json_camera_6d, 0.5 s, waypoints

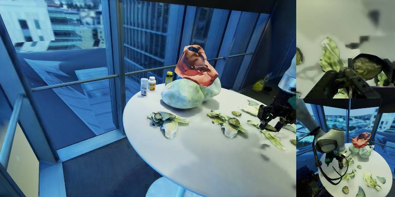R 485 117 573, -6 86 51, -99 -10 6, 54. Camera 444, 5 -87 -48
{"arm": {"position": [0.485, 0.117, 0.573], "rotation": [-0.098, 0.501, -0.860, -0.994, -0.098, 0.056], "gripper": 0.054}}

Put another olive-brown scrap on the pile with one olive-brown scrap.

{"arm": {"position": [0.411, 0.069, 0.664], "rotation": [0.159, 0.488, -0.859, -0.986, 0.038, -0.160], "gripper": 0.053}}
